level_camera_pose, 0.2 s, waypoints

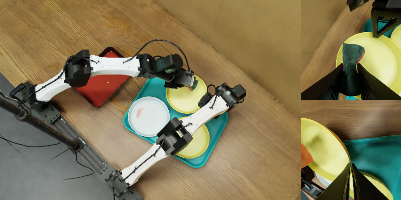R 224 1238 371, -26 94 24, 72 35 -59, 2. L 144 1195 471, 68 73 1, -23 24 -94, 33. Camera 1301, 0 95 31, 100 0 0
R556809343474594524572535441002 L536799368568573501477524406033

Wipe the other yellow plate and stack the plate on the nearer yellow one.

R555811342473594523572535440000 L537792367572570501478525406000
